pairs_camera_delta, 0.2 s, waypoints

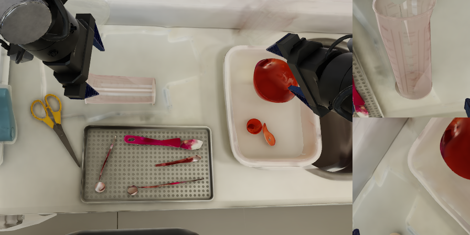R 199 -92 671, -23 -32 92, 55 73 40, 91. L -160 -95 723, 17 22 96, 8 -97 21, 92. Camera 837, 13 -27 -95

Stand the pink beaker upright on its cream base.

R: position x=+1 y=-1 z=+5 rotation rx=+0.3 ry=+0.3 rz=-0.3 grip=+1 | L: position x=+5 y=+8 z=+30 rotation rx=-3.4 ry=-1.0 rz=-5.6 grip=+1
